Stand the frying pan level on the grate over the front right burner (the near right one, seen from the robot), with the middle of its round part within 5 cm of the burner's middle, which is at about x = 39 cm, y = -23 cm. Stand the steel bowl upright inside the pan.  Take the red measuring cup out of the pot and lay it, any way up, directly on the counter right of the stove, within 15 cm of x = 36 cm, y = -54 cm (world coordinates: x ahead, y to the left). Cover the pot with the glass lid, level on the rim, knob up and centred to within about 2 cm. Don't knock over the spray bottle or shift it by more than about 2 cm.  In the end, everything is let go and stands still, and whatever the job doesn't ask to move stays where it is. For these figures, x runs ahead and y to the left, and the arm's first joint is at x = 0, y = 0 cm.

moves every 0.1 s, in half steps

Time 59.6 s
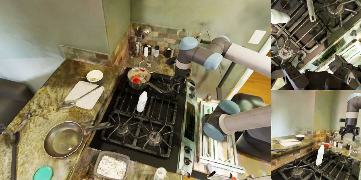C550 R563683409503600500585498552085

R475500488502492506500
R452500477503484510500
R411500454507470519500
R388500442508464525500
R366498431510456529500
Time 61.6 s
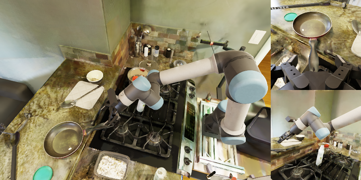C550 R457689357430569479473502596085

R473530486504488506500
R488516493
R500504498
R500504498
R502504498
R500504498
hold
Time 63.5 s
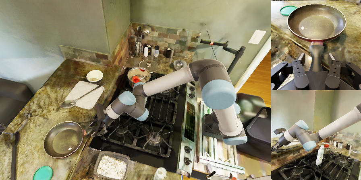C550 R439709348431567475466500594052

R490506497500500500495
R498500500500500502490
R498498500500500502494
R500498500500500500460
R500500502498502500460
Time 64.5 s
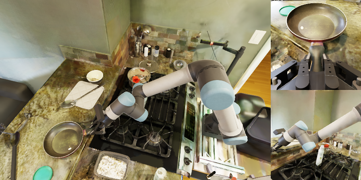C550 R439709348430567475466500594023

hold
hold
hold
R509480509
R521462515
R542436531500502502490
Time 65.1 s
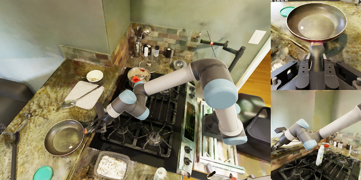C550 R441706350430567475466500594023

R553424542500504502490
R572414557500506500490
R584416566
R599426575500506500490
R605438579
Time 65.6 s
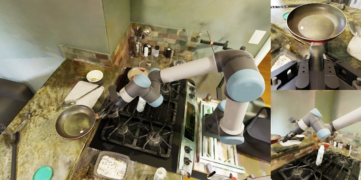C550 R459688364429567478470500595023

R610456584500506502490
R612466588500506500490
R614482588500506500490
R614490588500506500490
R616498588
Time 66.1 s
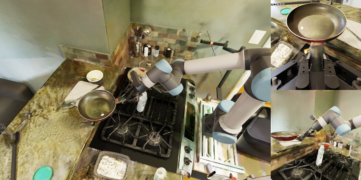C550 R483683382429567481474500597023

R616498588500504500490
R616500588500504500490
R616500588500506500490
R616500588
R616500588500506500490
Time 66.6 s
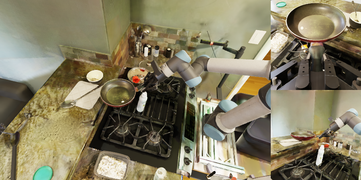C550 R512683404428567484478500598023

R614500588
R616500588500506500490
R616500588
R616500586500506502490
R614500586
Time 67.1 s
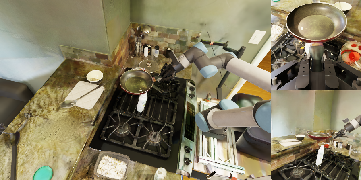C550 R539683425427567486482500598023

R614500586500506502490
R614500588500506500490
R614498590502506500490
R614498590502504500490
R614500590500504500490
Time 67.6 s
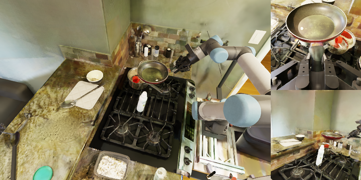C550 R563683443427567489486500599023

R612514588500506500490
R612526588500506500490
R603552579500506500490
R595568575
R578590560
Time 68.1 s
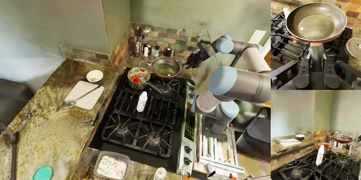C550 R587691462427568493490500599023

R567602551
R548616535
R536622527
R523618516
R517610511
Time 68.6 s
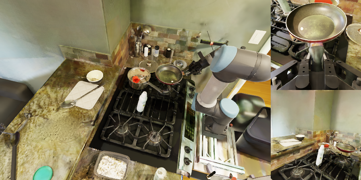C550 R599718471427568493490500599024

R510584505
R508564503
R504532500
R502516498
R498504496
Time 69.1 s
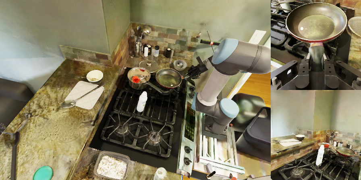C550 R600728472427568493490500599023

R498504496
R498504498
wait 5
R500518500496504500490
R498538498494504498490
R498546498494504496490
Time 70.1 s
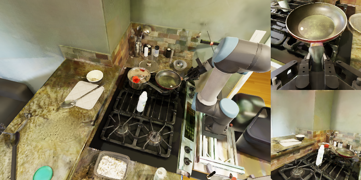C550 R600731471427567492492502600023

R498540498494502496490
R500530500
R500526500
R500516500
R500508500
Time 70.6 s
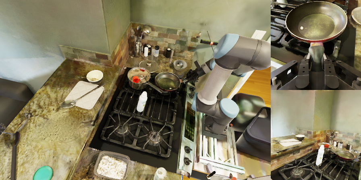C550 R600738471428569491493505600023

R500502500500500500532
R500502498500500500532
R500502498500500500532
R500500500500500500523
R500500500500500500511
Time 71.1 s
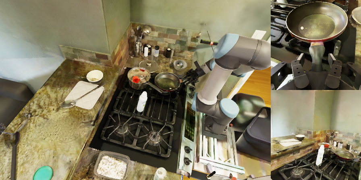C550 R599739471428568491493505600055

hold
hold
R502472502505500490500
R502446504509502481500
R503412516516506465500
R504396528519508457500
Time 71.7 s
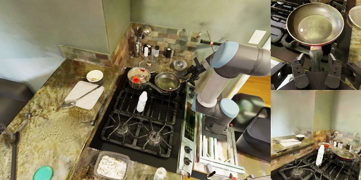C550 R600729473438579497495499600055

R509418567521510451500
R513450599521508451500
R517492633524508450500
R516504645524508450500
R516530645524510450495
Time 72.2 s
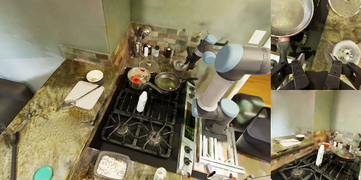C550 R604722498474595516498483598055

R513542635522510449495
R509550599517508461495
R505544569512506471500
R502524530507502488500
R499508514502500494500
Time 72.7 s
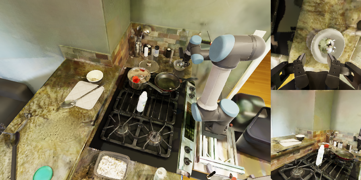C550 R605731516499596527497473596050

hold
hold
hold
hold
R494524496502500500495
R491548491502500500495
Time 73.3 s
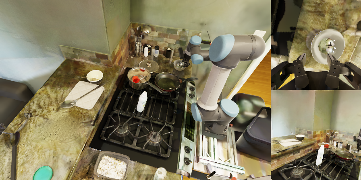C550 R605733516499596528497472596047

R488574493500500500489
R490582499498500500493
R494572504498500500490
R498554506500500500495
R500528504500500500491
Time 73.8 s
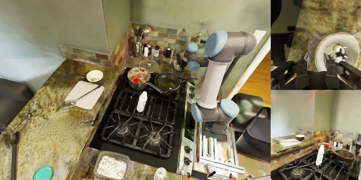C550 R603747517499596528497472596034

R500516500498500500495
R500506496498500500490
R500504496498500500495
R500502496500500500472
R500500496500500500476
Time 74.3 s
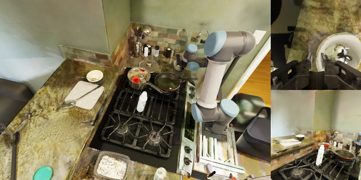C550 R603748516499596527497473596014

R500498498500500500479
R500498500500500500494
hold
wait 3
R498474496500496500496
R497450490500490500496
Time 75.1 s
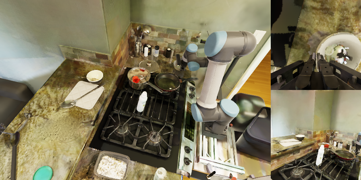C550 R603746516499596527496473596003

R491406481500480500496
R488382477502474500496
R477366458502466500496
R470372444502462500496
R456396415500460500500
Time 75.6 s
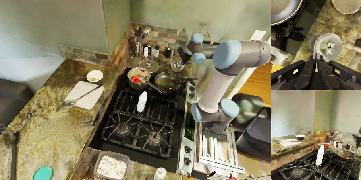C550 R598721506492596526473473592001

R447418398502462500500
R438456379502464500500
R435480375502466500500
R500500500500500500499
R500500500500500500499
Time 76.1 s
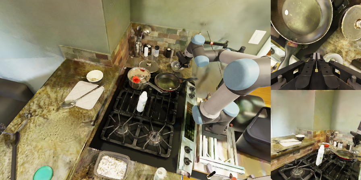C550 R589713489488596525456472586001

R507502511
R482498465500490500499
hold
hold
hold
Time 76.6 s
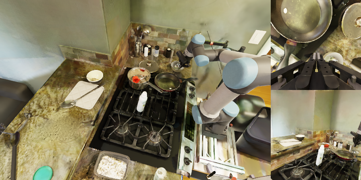C550 R589713487487596524455473585001

hold
R511514519500500500514
R524526534500500500508
R544550561500502500524
R555562578500502500513
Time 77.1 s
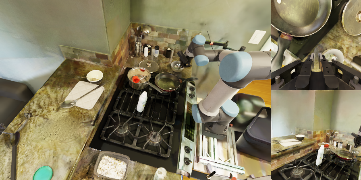C550 R592717492487596524455473585011

R560572588500500500532
R560570586500500500519
R547556567500500500523
R537542549500500500511
R516518523500500500507
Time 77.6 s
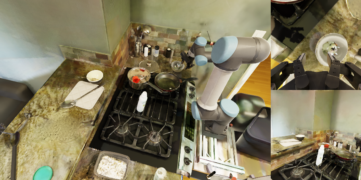C550 R604731509487596524455473585050

R507508511
hold
hold
hold
R498524506500500500495
R495550510500500500495
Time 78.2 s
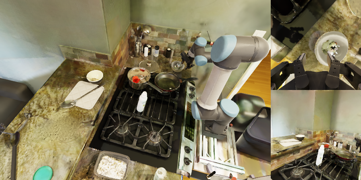C550 R605734511487596525455472585047

R491574513500500500489
R489580513500500500493
R491568511498500500490
R493552508498500500495
R496528502498500500491
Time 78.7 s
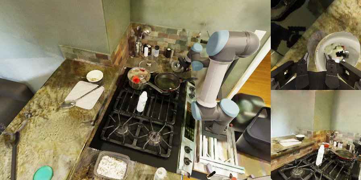C550 R603748514487596524455473585034

R496514500500500500495
R498504496500500500490
R498504496500500500495
R498502494498500500472
R500502494498500500476
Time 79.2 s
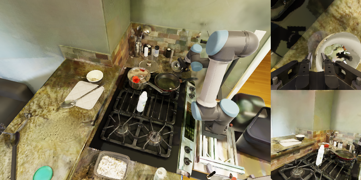C550 R603749514487596524455473585014

R500500496500500500479
R500498500500500500494
hold
hold
hold
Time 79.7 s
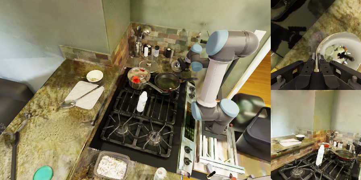C550 R603749514487596524455473585004

hold
R498474496502498500496
R495450492502496500496
R489410481500492500496
R486388475500490500496
R477372460500486500496
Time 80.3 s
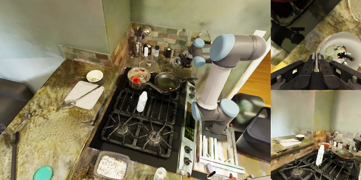C550 R601733510486596523451473583004

R470374448502486500496
R455394421500484500496
R447414404502484500496
R438452385500486500496
R434478379502486500496
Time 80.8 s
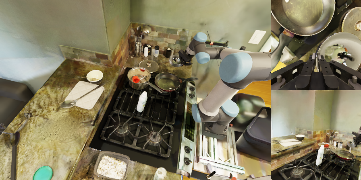C550 R590714489484596522442473577004

R433502373500488500496
R433508373500488500496
R440530386500488500496
R445548396500488500496
R463554427500492500496
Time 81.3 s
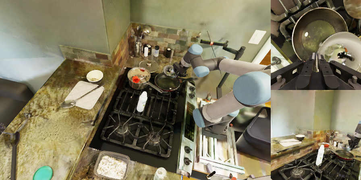C550 R576719463482596521435472571004

R475546450500494500496
R491526479
R495514490
hold
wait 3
R500520500
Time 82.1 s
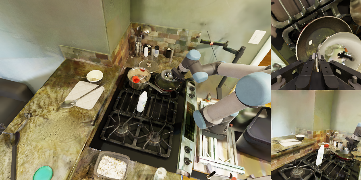C550 R574724459481596520433472569004

R498538500
R496544500
R496538500
R498530500
R500528498
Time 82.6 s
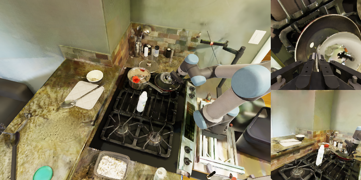C550 R573732459481596520433472569004

R500516498
R500508500
R500502500498500500530
R500500500498500500530
R500498502500500500529
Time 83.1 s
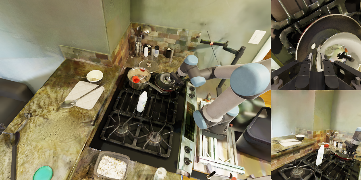C550 R573734458481596519433473569023

R500498504502500500516
hold
hold
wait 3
R504474494496504502500
R511446489494508502500
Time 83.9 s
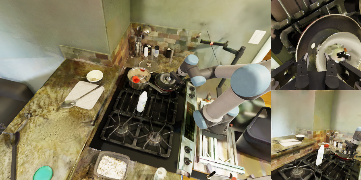C550 R574731458481596519434473571034

R507404484490516501500
R501384484488522501500
R458396499484526503506
R423422515484526503506
R377460534484524503508
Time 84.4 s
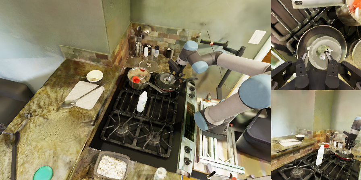C550 R565711458482598510448482584040

R363476543484524503500
R350492546484524503500
R350490546484524503500
R351492544484524501505
R350492546484524501505
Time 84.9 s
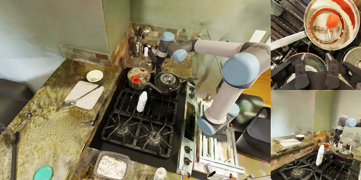C550 R532708468482598501466493594045

R355504542484524503506
R361516540484522503500
R392526529488518501500
R420526521492512501500
R463516507496506502500
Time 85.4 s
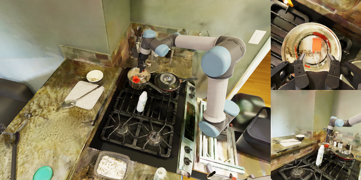C550 R507712476480598494479501598049

R484506503
hold
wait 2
R492518499498504502500
R486538497494506504500
R480566495494506504500
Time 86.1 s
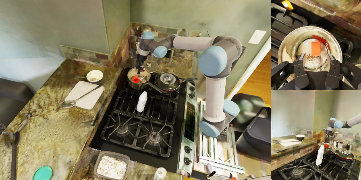C550 R504716476478597493482503598049

R478580492494504504500
R482582493
R485572491
R491556491498500498495
R493544491498500498495
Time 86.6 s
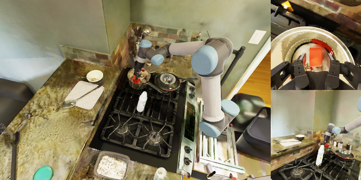C550 R500731475477597491484505598046

R498526496500500500494
R498516496
R502506498
R502504498
R504500498498500498460
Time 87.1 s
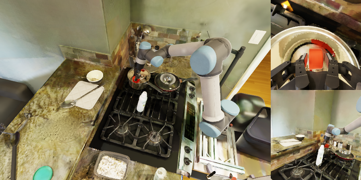C550 R500733474477597491483505599041

R504498498498500498460
R502500498500500500460
R502500500500500500472
R502500500500500500472
R502500498500500498472
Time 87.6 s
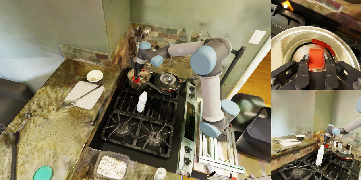C550 R500733474477597491484505598028

hold
hold
hold
hold
R500472500
R498446500
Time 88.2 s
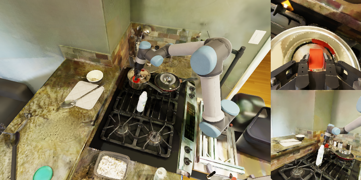C550 R500731474478597491484506598028

R494398500
R490370499
R501362508
R513378517
R549424544
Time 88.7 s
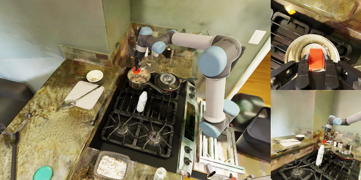C550 R501706476478597491484506598028

R574458563502500498490
R604494585502500494490
R614506590503500492490
R622516597502502494490
R622516595502502494490
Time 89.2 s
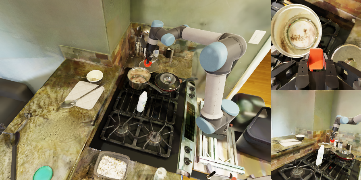C550 R525706495482598492484505599028

R622522595500500494490
R620526593500500494490
R616546590500500494490
R612560588503500492490
R603582581501500492490
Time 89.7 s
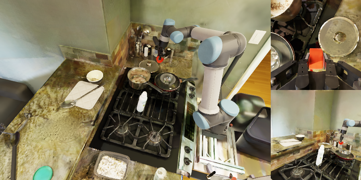C550 R552715516487599493485505599028

R597596575501500492490
R584608566500500494490
R576612557500500494490
R555592542
R540572531500500496490
